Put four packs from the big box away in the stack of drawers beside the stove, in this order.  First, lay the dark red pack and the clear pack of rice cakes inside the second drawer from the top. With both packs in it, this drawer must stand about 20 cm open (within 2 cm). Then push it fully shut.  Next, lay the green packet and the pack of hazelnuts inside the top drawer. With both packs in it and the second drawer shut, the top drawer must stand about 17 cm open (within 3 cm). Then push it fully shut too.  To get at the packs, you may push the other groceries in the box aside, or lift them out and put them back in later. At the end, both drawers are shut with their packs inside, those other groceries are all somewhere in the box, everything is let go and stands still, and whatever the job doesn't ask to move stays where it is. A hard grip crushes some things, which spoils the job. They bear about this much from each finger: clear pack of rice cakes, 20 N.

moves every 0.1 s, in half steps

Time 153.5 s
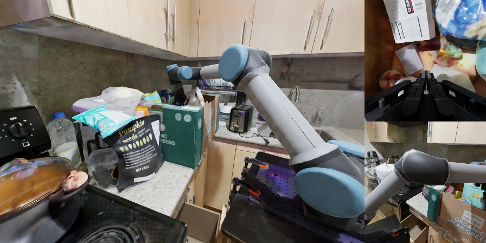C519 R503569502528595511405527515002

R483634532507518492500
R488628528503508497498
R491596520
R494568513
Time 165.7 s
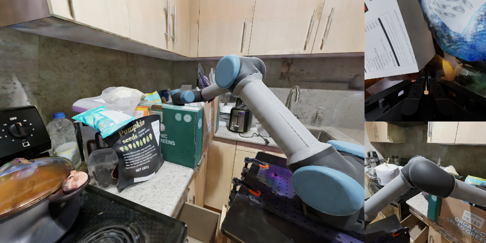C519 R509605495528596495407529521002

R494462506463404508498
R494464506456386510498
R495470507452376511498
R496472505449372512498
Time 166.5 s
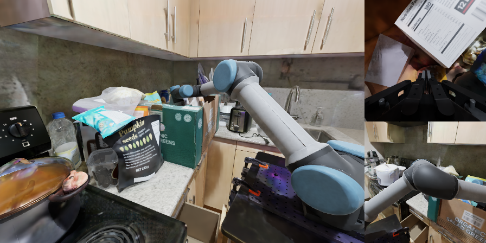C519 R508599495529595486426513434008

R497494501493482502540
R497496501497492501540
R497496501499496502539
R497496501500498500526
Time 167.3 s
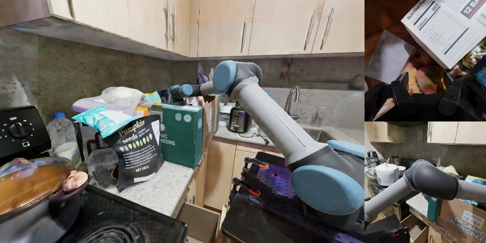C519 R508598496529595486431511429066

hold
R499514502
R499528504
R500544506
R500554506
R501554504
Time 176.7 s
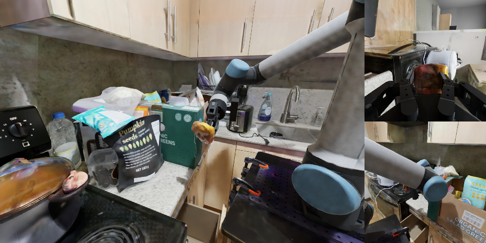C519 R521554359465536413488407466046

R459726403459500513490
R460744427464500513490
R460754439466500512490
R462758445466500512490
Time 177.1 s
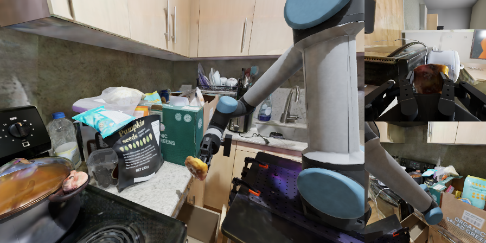C519 R516582350464520409493402481046

R470752458477500507490
R481748470486500504490
R488740481
R491736489500498500490
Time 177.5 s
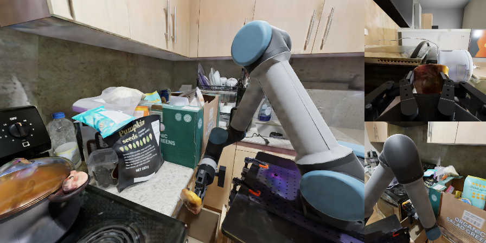C519 R512611347463512408496401489046

R491724495505498498490
R489714501508498496490
R484692505510498495490
R478674509510498495490
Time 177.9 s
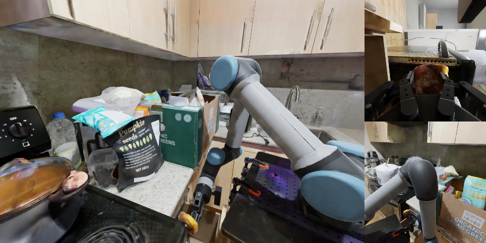C519 R511637347464515408495401486046

R473654505515500493490
R468640502520500492490
R466628495527502488490
R464618488532504488490
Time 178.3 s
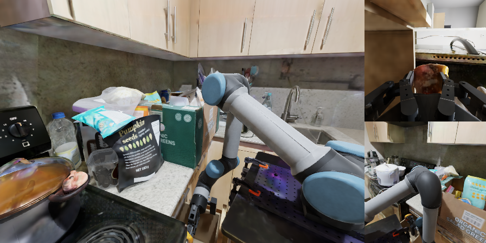C519 R507654348464524410492403478046

R479608488535500485490
R494602492538496481490
R510596495537490479490
R522594497538488477490
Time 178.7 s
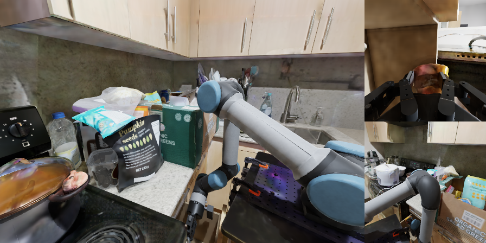C519 R505666348467540414486408463046

R528592499538486475490
R532592500539486473490
R535586497536486474490
R537580496534486476490
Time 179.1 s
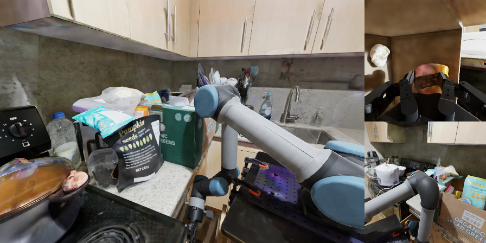C519 R509676348477556420479417448046

R534576493529486478490
R533570490524488479490
R529570489521488482490
R525568488519490483490
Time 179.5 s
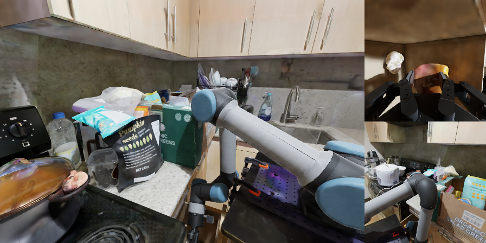C519 R513685348486566426476426438046

R524570487519490483490
R521570488517492482490
R520570490519492483490
R520570492519492481490
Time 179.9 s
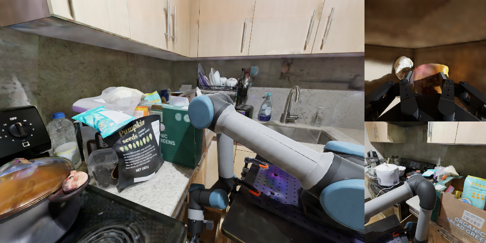C519 R515692347493572431473432431046

R520570496519492481490
R520568498522492480490
R518564502524492481490
R519562507525494481490
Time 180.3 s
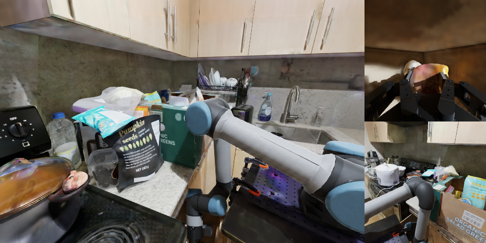C519 R517700347501578438470441425046

R521552518527494482490
R524546529527496484490
R526538541529498484490
R528534548529498484490
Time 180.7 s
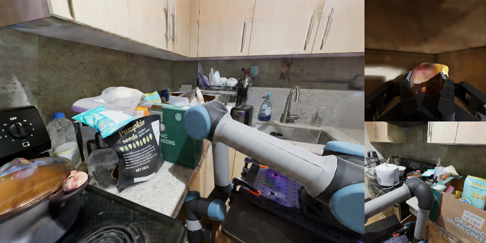C519 R519705351508585447468452418046

R523526538523498489490
R517520525516498491490
R511514512508500494490
R506510502
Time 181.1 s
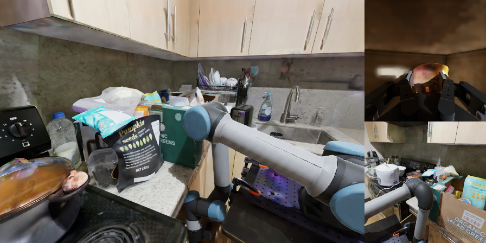C519 R521707355511588454466460415046

R504506499
R503506497
R503504497
R501504496
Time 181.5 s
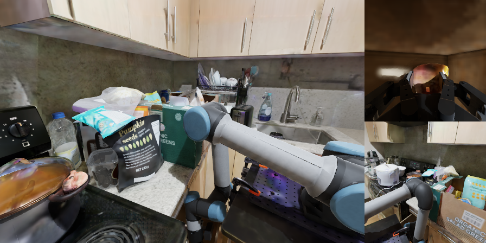C519 R522708355512588455466461415046

hold
hold
hold
R506504515508498496490
R511510529515498494490
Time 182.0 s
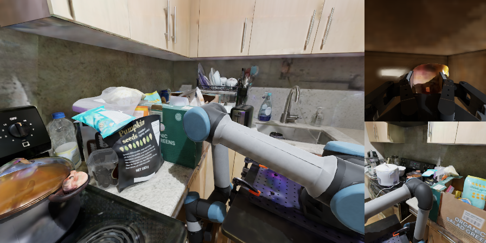C519 R522708355512589455466461414046

R517516542522498491490
R523520550527498488490
R517516542520500490490
R513510530515500493490
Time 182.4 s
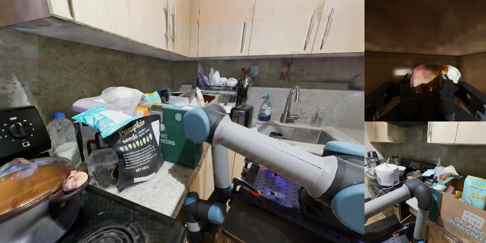C519 R524710360516592464465471411046

R507506517508500496490
R503502510
R502500505
hold
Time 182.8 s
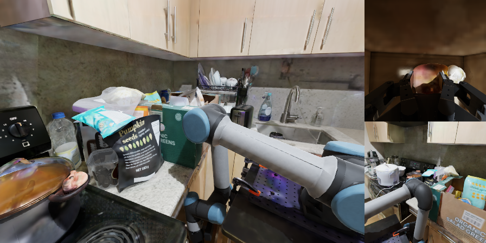C519 R525711361518592466465474410046

hold
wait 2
R500500500500500500524
R500500500500500500524
R500500500500500500524
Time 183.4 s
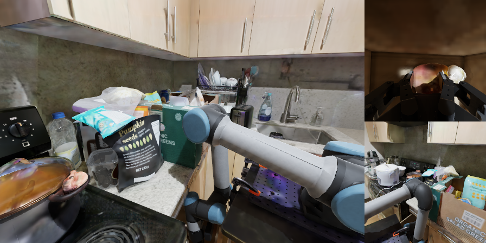C519 R525711362518592466465474410048

R500500500500500500524
R500500500500500500519
R500500500500500500505
hold
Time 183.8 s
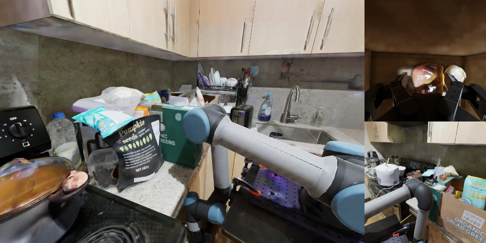C519 R525711362518592466465474410070

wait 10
R494494487492502504500
R486488472487502506500
R480482459480502510500
R476478452475502512500
R473474448472502514500
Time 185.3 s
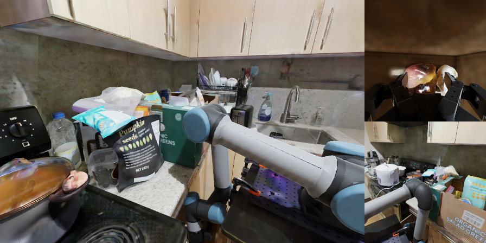C519 R523710357514590459465466413070

R471472448472502514500
R470470445472500514500
R470470445472500514500
R472464452471502516491
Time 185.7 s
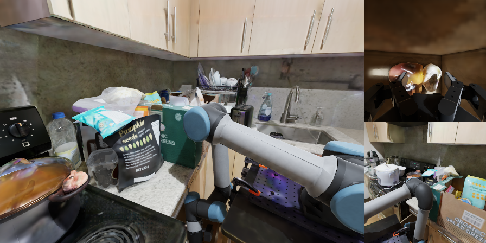C519 R520707351509585449467454417070

R475458462471502517491
R476450473471504517481
R479444482473504518481
R479438488475506519479
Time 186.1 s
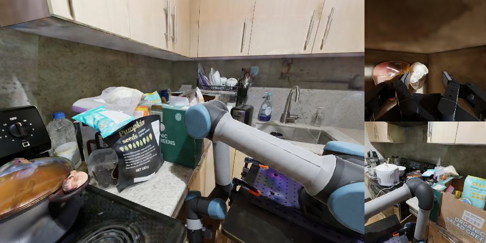C519 R518702347503579439470442424057

R479436493476508519481
R480434497479508518480
R480432502481508519482
R481432506481508517479
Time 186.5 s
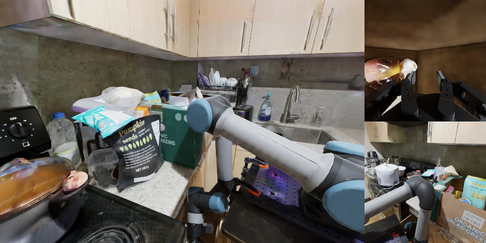C519 R515694346495573432472433431038

R480432508481508517480
R478434509482508515476
R477434511482508515478
R473436510481510517476
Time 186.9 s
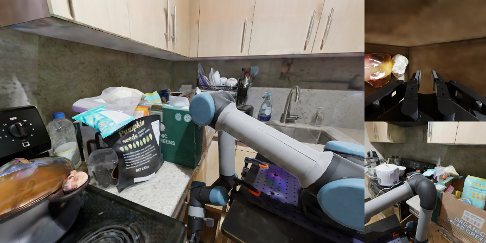C519 R513687347488567427475427437017

R470436509481510519478
R466430505476512521487
R466424501471514522490
R466418499466516524500
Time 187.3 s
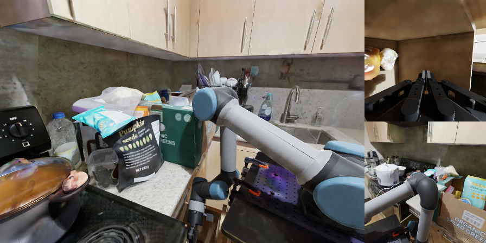C519 R510679347479558421478419446001

R467414497464516524500
R468412495462516525500
R466410495462516525500
R481408500461512522499
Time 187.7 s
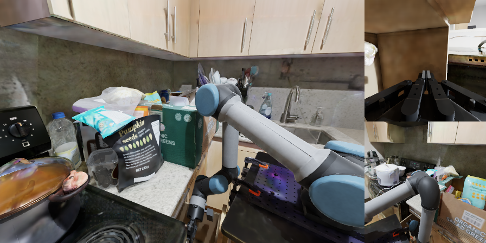C519 R506669346469543415484410461001

R494404506461508520499
R510402514462502519499
R520400522464500517499
R533410552473496524499
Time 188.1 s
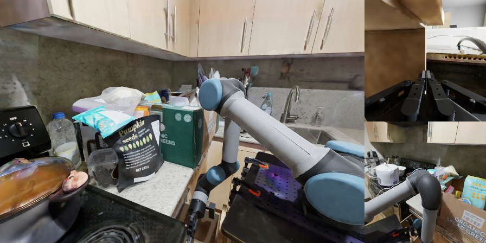C519 R507658347465526410490403476001

R543422583478496533499
R553432609486496540499
R560438627489496545499
R566446633493496551499
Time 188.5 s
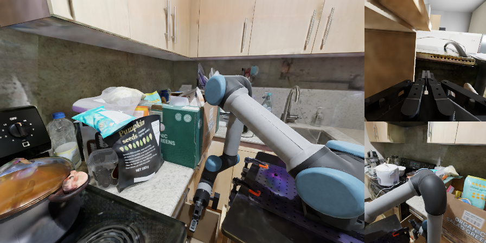C519 R513650358464514408505402483001

R571450637496496556499
R586466631505492572499
R597480624512490589499
R608494618518488601499
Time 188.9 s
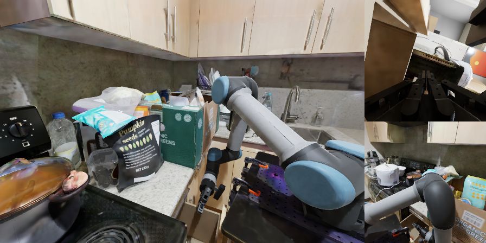C519 R523645374464504407533407483001

R615502614522486609499
R618508611524486614499
R621510609523486616499
R624514602525486617499
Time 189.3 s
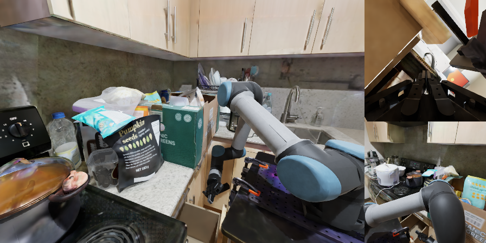C519 R537646387469498405572435478001

R624518596525484617499
R619530566519482599499
R614540537514480581499
R609550508512478563499
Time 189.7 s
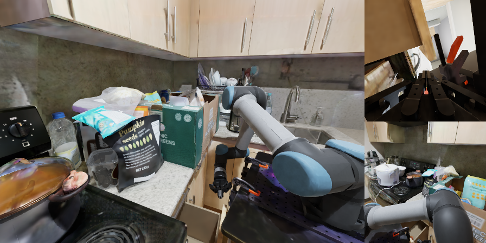C519 R551649396478495403594473480001

R606556488510478552499
R583552469507480541499
R561544458506484532499
R530530449504488520499
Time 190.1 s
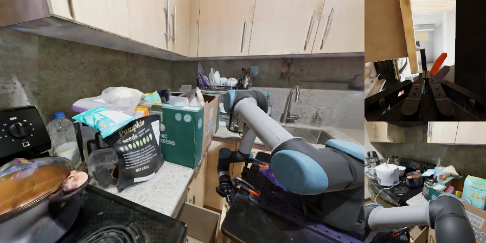C519 R562655394487496401599492488001

R509520444502492511499
R490510442500496506499
R481506438
R483502452
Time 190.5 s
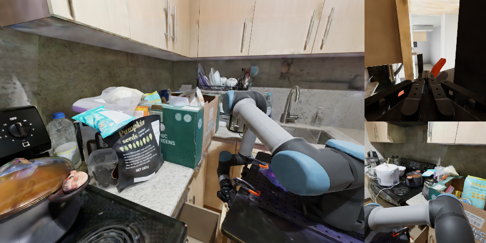C519 R562657387490496401599495490001

R486502466
R493502478
R496500488
R496500492
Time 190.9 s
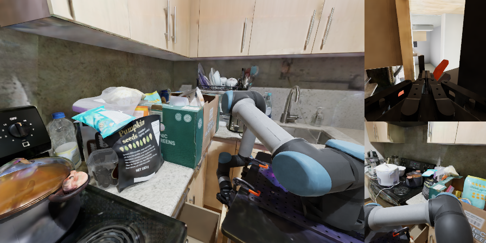C519 R561657384490496401599496490001

R498500495
R498500495
hold
hold
